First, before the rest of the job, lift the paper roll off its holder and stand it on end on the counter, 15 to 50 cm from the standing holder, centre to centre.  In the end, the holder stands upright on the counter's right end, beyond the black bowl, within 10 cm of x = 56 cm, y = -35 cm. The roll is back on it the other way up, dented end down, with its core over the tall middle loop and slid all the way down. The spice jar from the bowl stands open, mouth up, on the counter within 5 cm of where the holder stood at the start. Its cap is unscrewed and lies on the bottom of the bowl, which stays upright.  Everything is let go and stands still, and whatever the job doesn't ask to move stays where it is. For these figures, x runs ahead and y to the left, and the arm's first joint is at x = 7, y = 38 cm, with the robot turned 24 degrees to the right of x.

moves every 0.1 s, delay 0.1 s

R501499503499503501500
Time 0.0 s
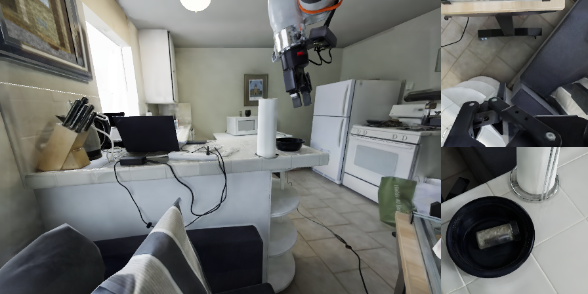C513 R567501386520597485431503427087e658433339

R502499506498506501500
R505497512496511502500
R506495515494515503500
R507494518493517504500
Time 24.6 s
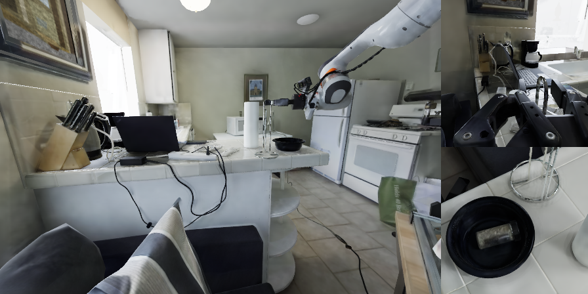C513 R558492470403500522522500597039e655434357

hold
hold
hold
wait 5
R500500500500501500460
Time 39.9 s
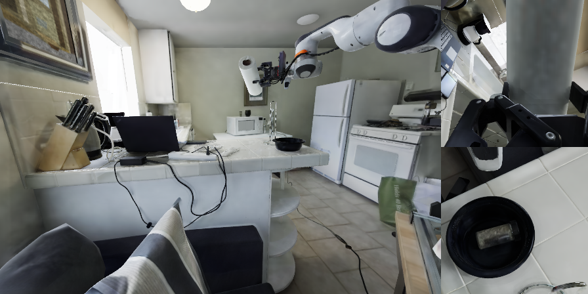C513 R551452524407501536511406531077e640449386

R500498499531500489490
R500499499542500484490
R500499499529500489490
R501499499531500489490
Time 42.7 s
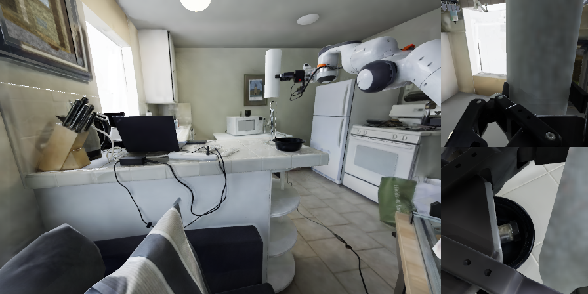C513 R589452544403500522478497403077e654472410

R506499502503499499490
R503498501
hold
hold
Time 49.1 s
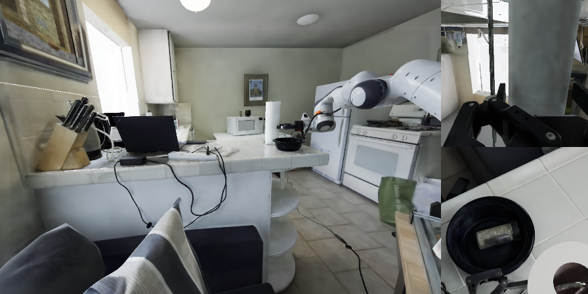C513 R594530545402501522478500402087e655487417

R532486484500498497500
R520482478498497491500
R510480474498495487500
R502478471498494483500
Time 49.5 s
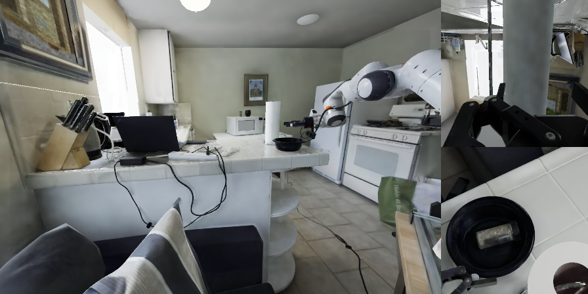C513 R606527539402507519481501402087e659479414

R502479471497495482500
R503481470497495482500
R503480469497494482500
R501484472497496482500
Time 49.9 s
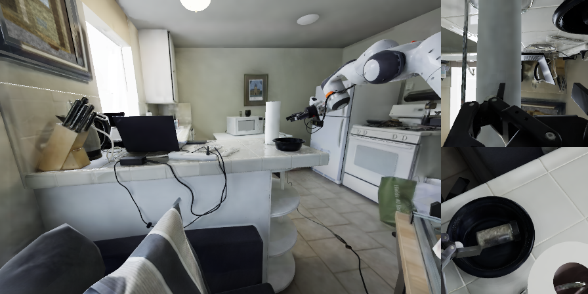C513 R607519526407536509491501400087e655464405

R499488476497498482500
R496496481496501482500
R494501485495503482500
R492506489496504482500
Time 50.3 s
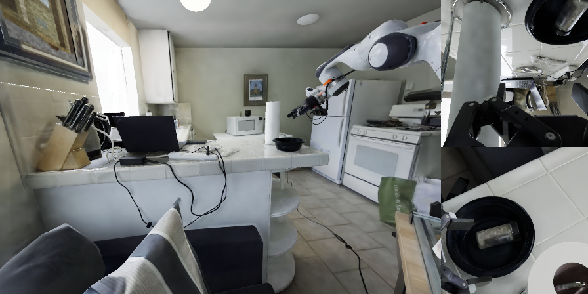C513 R606516518420560504493498400087e650455396

R492506489496504482500
R493505488496505482500
R494504488495505482500
R493505488496505482500
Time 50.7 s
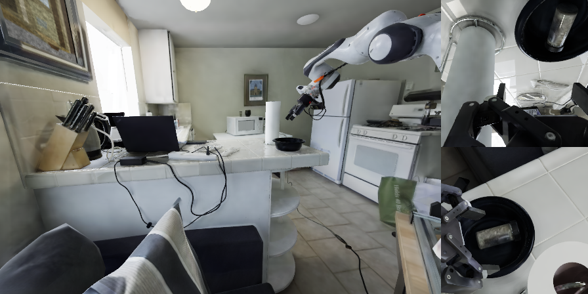C513 R603520514440580504487495401087e644452391

R493505489496505482500
R493505489496505482500
R494504489495505482500
R495505490495505481500
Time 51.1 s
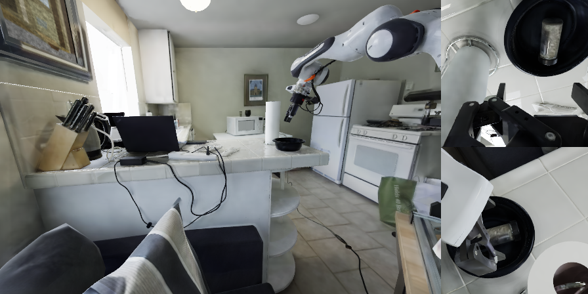C513 R599523510464593503479495402087e638452389

R494506490495505481500
R494505489495505482500
R494504489495505482500
R496504490496505482500
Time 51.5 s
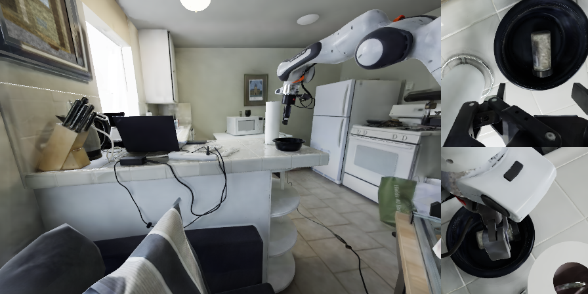C513 R596526506491600498472495404087e630456390

R495503491497505484500
R496501493497504489500
R499499495497503492500
R500499495497503492500
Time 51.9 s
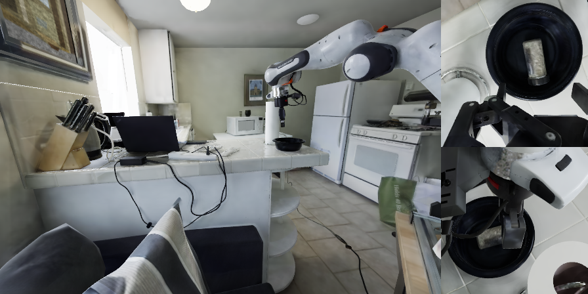C513 R594529503510599494467498406087e624462392

R498501494498503491500
R497501494498503492500
R498499495498503493500
R500498495498503494500
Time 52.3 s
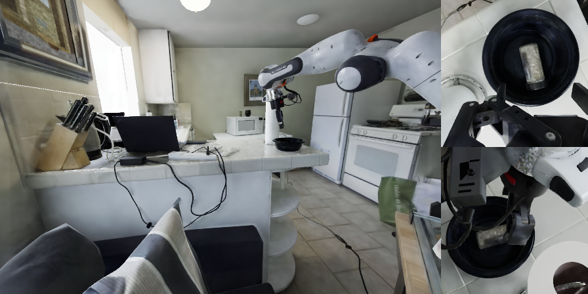C513 R593530501523597491464500407087e620469396

R500498497499502497500
R501498498
R502496499
R501496498
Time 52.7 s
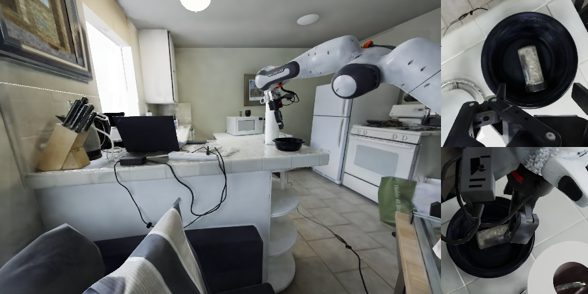C513 R592531501527596490463501407087e619473398

R501497497
R501498498
hold
hold
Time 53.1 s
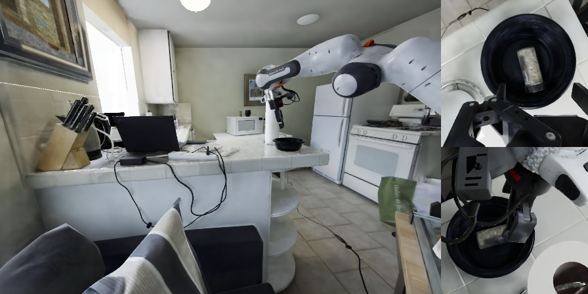C513 R593530501526596489462500407087e619472398

hold
R502506499499498498465
R504511498499495496465
R508523497498490492467
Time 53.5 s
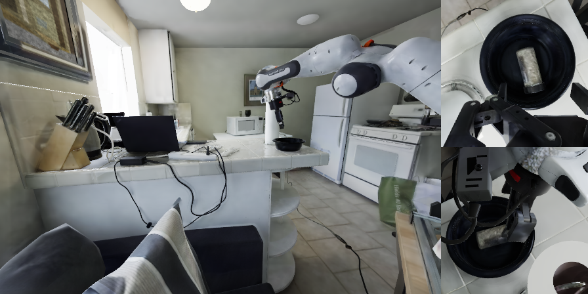C513 R593531500528595489464499407080e619472397

R510531497498487490477
R508522498499491493486
R508520499500492494495
R509518498499491495500
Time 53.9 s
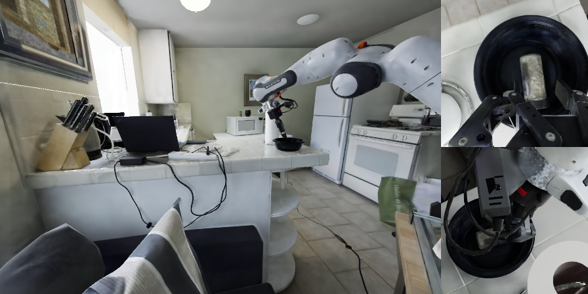C513 R596541499539591491478500403051e615473394

R509523497499491494500
R505520498500495496500
R505512500500497498500
R505510500
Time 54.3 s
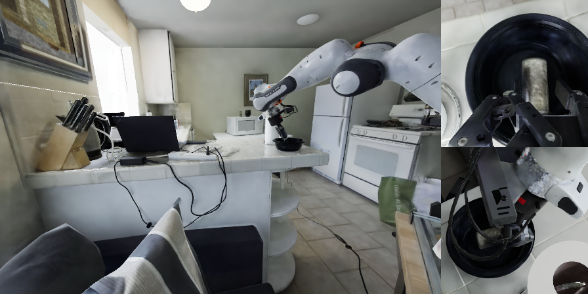C513 R598549498546589494487500401052e613472392

R504510500500498499500
R502508499
R501505500
R502505500
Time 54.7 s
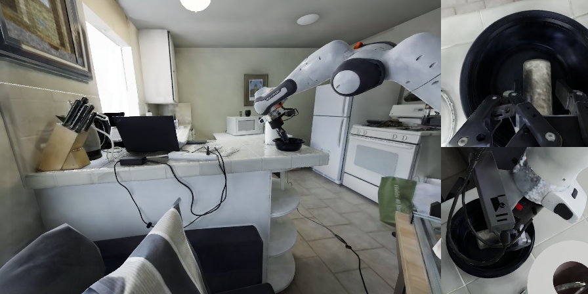C513 R600553498547588494489500401052e613472391

R502506500
R502507500
R501504500
hold
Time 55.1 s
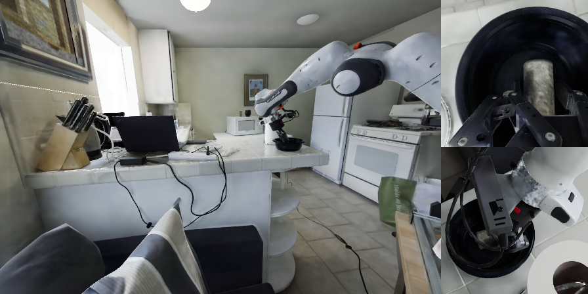C513 R601556497547588494488500401052e613472391

hold
hold
hold
hold
hold
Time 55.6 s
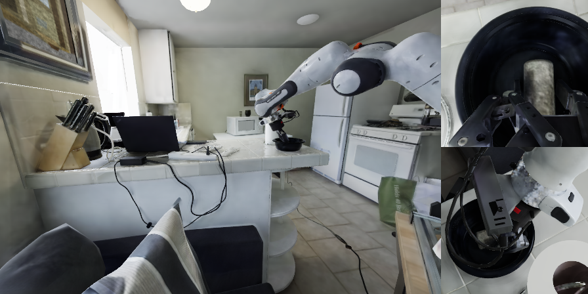C513 R601556498547588495489500401052e613471391

hold
R500500501500500499460
R500500501500500499460
R500500500500500500460
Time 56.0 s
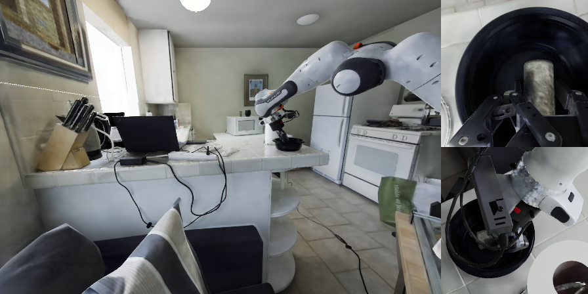C513 R601556498547588495489500401045e613471391

R500500500500500500460
R500495500500500500462
R500491500500500500462
R500475500499500500462
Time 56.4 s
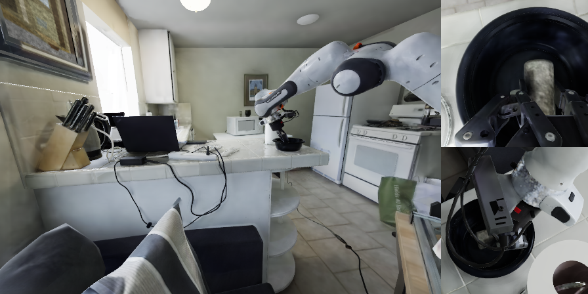C513 R601555498547588495489500401037e613471391

R501463500
R499454499500501500490
R498455498501503501490
R495469496503508503490
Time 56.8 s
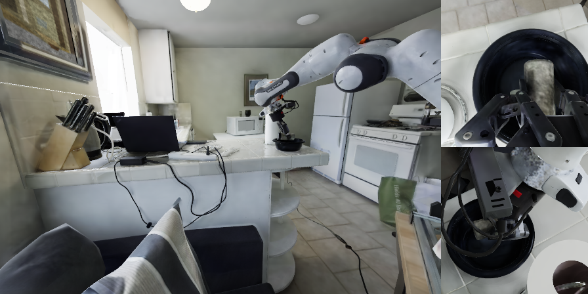C513 R600540498547588494487500401037e615469391

R493482495504513505490
R491494493505515506490
R490496493505516506490
R489495492506516507490
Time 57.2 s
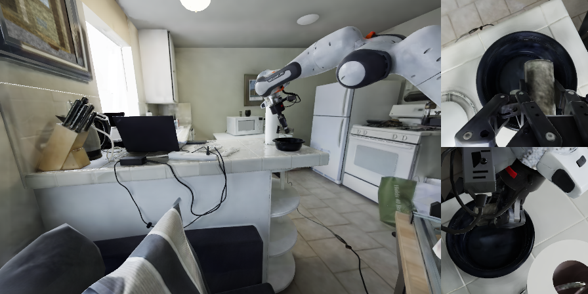C513 R598534496540591492472504404037e617467391

R489495493506517507490
R489496492506517507490
R489497492506516507490
R490497493506516507490
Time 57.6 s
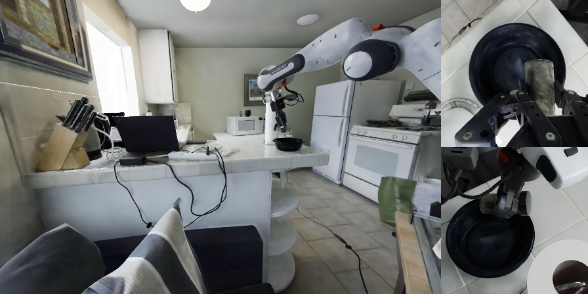C513 R593532493527596492445509417037e619462387

R490496492506517507490
R490496493506517507490
R489496493506516507490
R490496492506516507490
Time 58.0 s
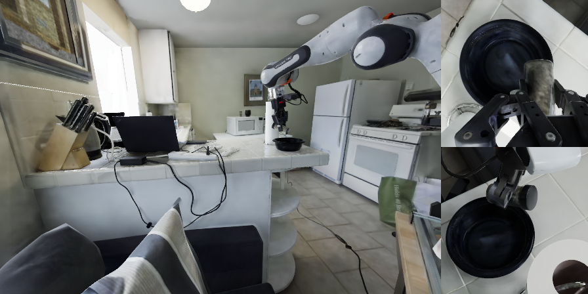C513 R588530491516599495426509434037e621456382

R490496492506516508490
R490497492506517508490
R490497492506517507490
R489497493507516506490
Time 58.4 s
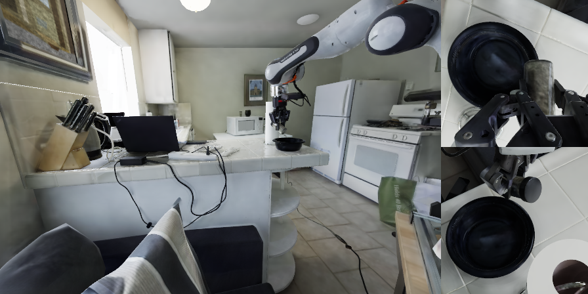C513 R585529488506600500413505452037e625450377

R489497493508515507490
R490501492511511506490
R491503492514508505490
R488507490517506504490
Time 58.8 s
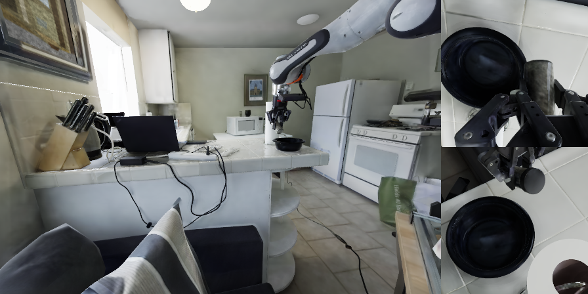C513 R579528486497599514404501473037e630444369

R487508491518505503490
R489509491519504503490
R489508492519504503490
R489508491520504503490
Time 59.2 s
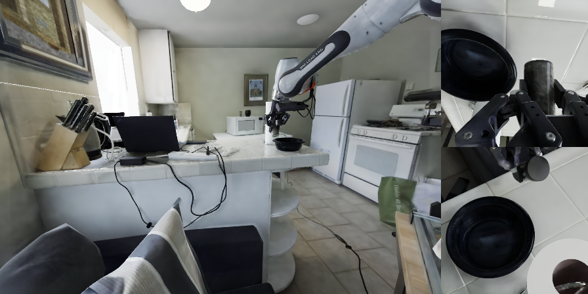C513 R573531483494592539402502480037e637439361

R489507492520504503490
R488507492519504503490
R489507493519504504490
R490505496518504503490
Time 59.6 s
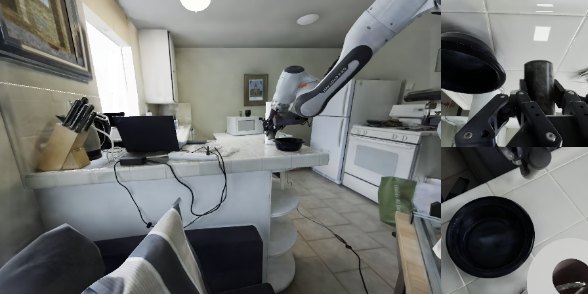C513 R568534479493578562401502486037e638438358

R492504497513502502490
R491504495514503502490
R491507496515503503490
R489514495518503503490
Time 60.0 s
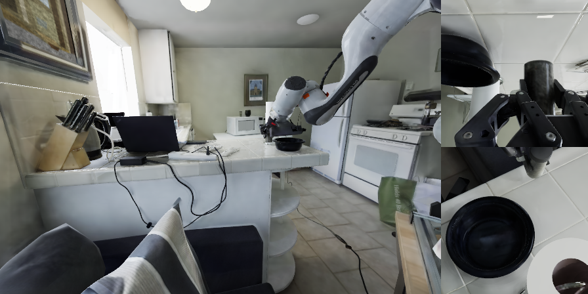C513 R564537477494564577400501491037e630440353

R491521497511502502490
R496519500505501501490
R501515502
R501511503502500501490
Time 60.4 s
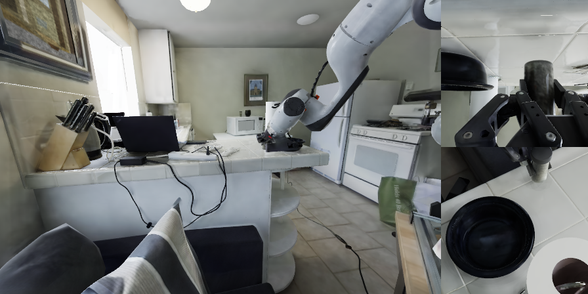C513 R561544475495553585400501494037e615446346

R498511501
R497506501
R499504502
R501503503
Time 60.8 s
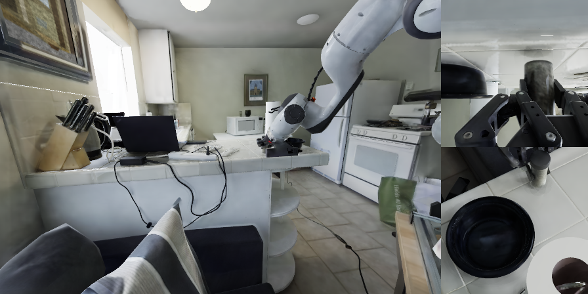C513 R561549475495552585400500494037e611449346

R500506501
R499506501
R498506502
R500504502
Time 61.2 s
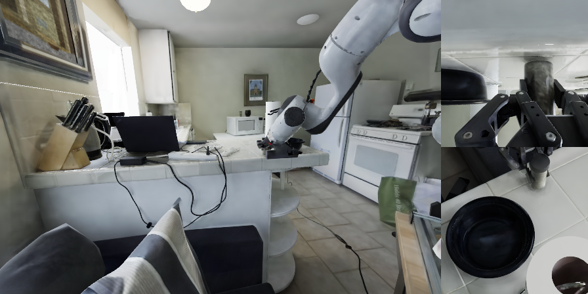C513 R561552475495552585400500494037e610450347

R500502502
hold
hold
hold
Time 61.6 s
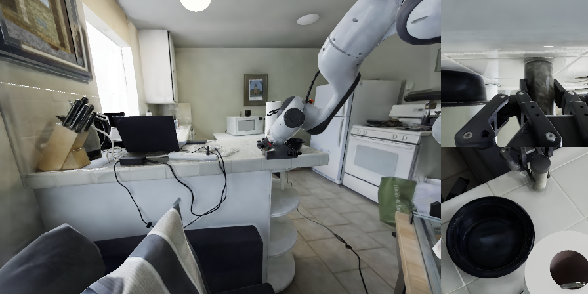C513 R561552476494551586400500494037e609451347

hold
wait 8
R501501499500500500540
R501501499500500500540
R501499499499500499540
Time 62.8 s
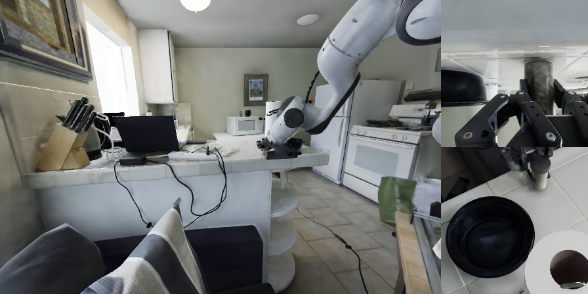C513 R561552476494552586400500494040e609451347

R499495501498500499540
R499489500493500500534
R501486500488500500525
R502484500484500499516
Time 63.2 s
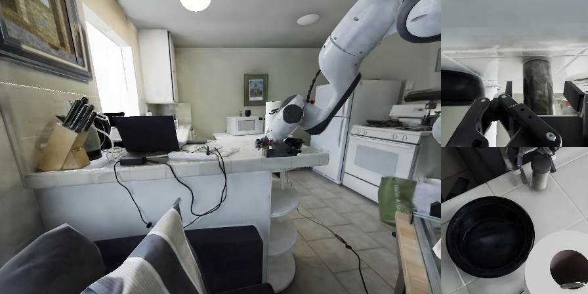C513 R561551476494557582400500493075e612449349

R502490499488500498508
R501490497487501498500
R499488496483501498500
R501482498478500498500
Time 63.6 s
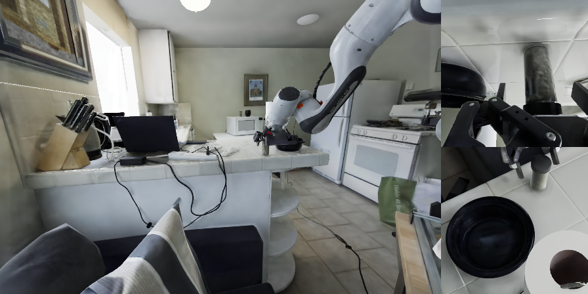C513 R561546475496571570400500494086e625442356

R502481498478499498500
R499486496478499498500
R496491495478499498500
R498494497479499499500
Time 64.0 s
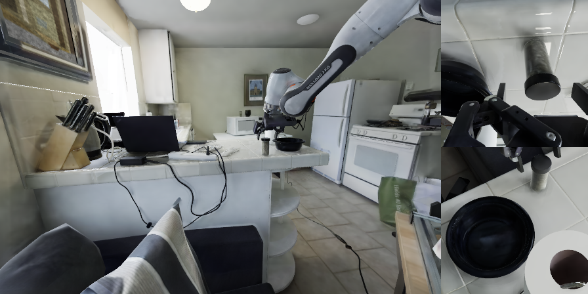C513 R562540475497589546400500494086e633440361

R499500499479499499500
R498502499479499499500
R497502498480499499500
R497501497481499499500
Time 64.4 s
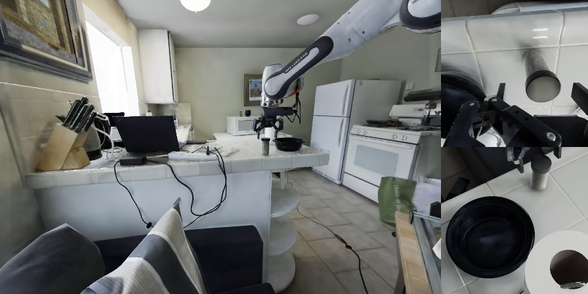C513 R562540474499598518400500494086e628444367

R498500498486499499500
R498498499490499499500
R498498498496499500500
R498498497
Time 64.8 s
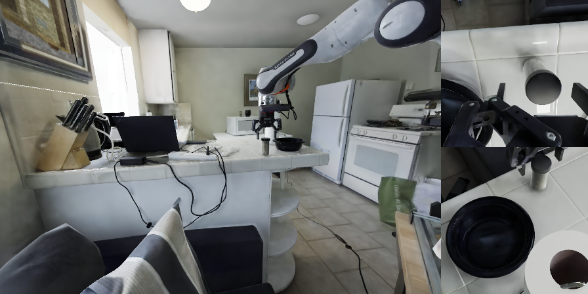C513 R562541474501600501400501494086e623449373

R499497498
R499497497
R499497497
R500499497
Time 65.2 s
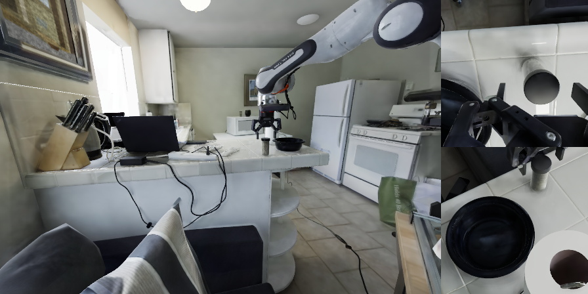C513 R562541474500600501400500494086e623449374

hold
hold
hold
hold
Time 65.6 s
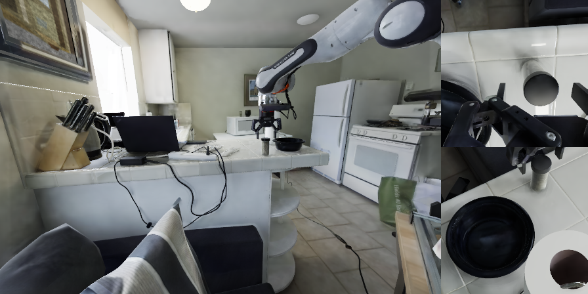C513 R562541474500600500400500493086e623449373

hold
hold
R499500501500500500460
R498500502500500500460
R498500502500500500460
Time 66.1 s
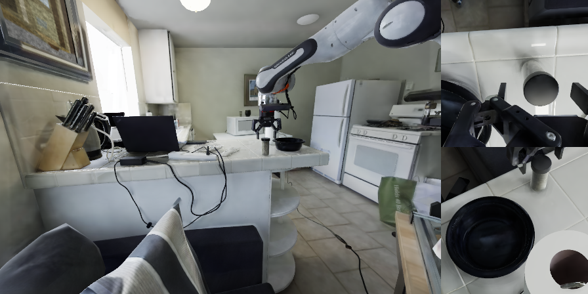C513 R562541473500600500400500493085e623449373

R499501501499500500460
R500501500499501500460
R500500501500500500460
R499502501500500500460
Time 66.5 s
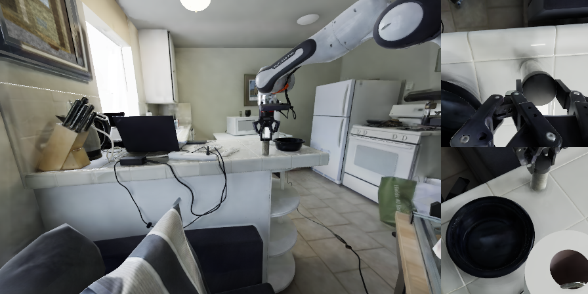C513 R561541474500600500400500494047e623449374

R499504500500500499460
R500504500500477499460
R500504500500454500460
R501504501499446500490
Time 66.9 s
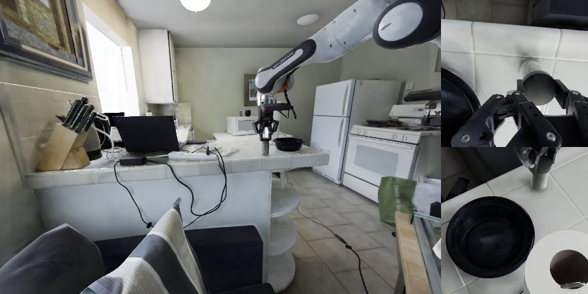C513 R561541474501600500405501470045e623450374

R502504500500446500490
R501504500500446500490
R502504499500447500490
R502504500499446500490
